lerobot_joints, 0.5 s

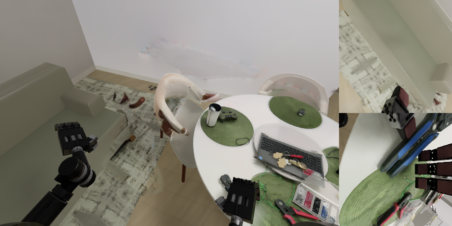R joints 92 -99 -125 -55 -113 71 94, 385 -353 20, 77 17 -62, 27 -96 7, 50, tips -27 91 162, -24 150 176, -31 164 145, -31 182 118. L joints 60 78 124 78 59 -66 120, 607 485 139, 74 -19 -64, -19 -98 8, 122, tips -34 -91 164, 69 -223 214, 66 -250 188, 61 -267 155. Torso joints 11. Base. Camera 109 0 899, 71 -1 -71, 0 -100 1
{"right_j1.pos": 91.9, "right_j2.pos": -98.6, "right_j3.pos": -125.2, "right_j4.pos": -54.8, "right_j5.pos": -112.8, "right_j6.pos": 71.5, "right_j7.pos": 94.0, "right_grip.pos": 43, "right_thumb_x.pos": -27.2, "right_thumb_y.pos": 90.6, "right_thumb_z.pos": 161.9, "right_index_x.pos": -23.5, "right_index_y.pos": 150.1, "right_index_z.pos": 176.5, "right_middle_x.pos": -31.4, "right_middle_y.pos": 164.2, "right_middle_z.pos": 145.5, "right_ring_x.pos": -31.4, "right_ring_y.pos": 182.4, "right_ring_z.pos": 118.1, "left_j1.pos": 59.8, "left_j2.pos": 77.5, "left_j3.pos": 124.2, "left_j4.pos": 78.2, "left_j5.pos": 59.3, "left_j6.pos": -65.6, "left_j7.pos": 120.5, "left_grip.pos": 100, "left_thumb_x.pos": -34.2, "left_thumb_y.pos": -91.0, "left_thumb_z.pos": 164.2, "left_index_x.pos": 68.8, "left_index_y.pos": -222.9, "left_index_z.pos": 214.1, "left_middle_x.pos": 65.6, "left_middle_y.pos": -249.9, "left_middle_z.pos": 188.4, "left_ring_x.pos": 61.5, "left_ring_y.pos": -266.9, "left_ring_z.pos": 155.1, "t1.pos": 10.5, "forward.pos": 0.0, "left.pos": 0.0, "turn_left.pos": 0.0}

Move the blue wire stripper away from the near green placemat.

{"right_j1.pos": 89.1, "right_j2.pos": -98.1, "right_j3.pos": -123.0, "right_j4.pos": -61.5, "right_j5.pos": -111.0, "right_j6.pos": 66.0, "right_j7.pos": 91.7, "right_grip.pos": 75, "right_thumb_x.pos": -29.6, "right_thumb_y.pos": 89.2, "right_thumb_z.pos": 163.1, "right_index_x.pos": -1.6, "right_index_y.pos": 178.6, "right_index_z.pos": 201.5, "right_middle_x.pos": -3.1, "right_middle_y.pos": 202.5, "right_middle_z.pos": 176.6, "right_ring_x.pos": -3.1, "right_ring_y.pos": 221.3, "right_ring_z.pos": 147.0, "left_j1.pos": 59.8, "left_j2.pos": 77.5, "left_j3.pos": 124.2, "left_j4.pos": 78.2, "left_j5.pos": 59.3, "left_j6.pos": -65.6, "left_j7.pos": 120.5, "left_grip.pos": 100, "left_thumb_x.pos": -34.3, "left_thumb_y.pos": -91.1, "left_thumb_z.pos": 164.0, "left_index_x.pos": 68.6, "left_index_y.pos": -222.8, "left_index_z.pos": 214.0, "left_middle_x.pos": 65.5, "left_middle_y.pos": -249.9, "left_middle_z.pos": 188.4, "left_ring_x.pos": 60.7, "left_ring_y.pos": -266.7, "left_ring_z.pos": 155.0, "t1.pos": 10.5, "forward.pos": 0.0, "left.pos": 0.0, "turn_left.pos": 0.0}
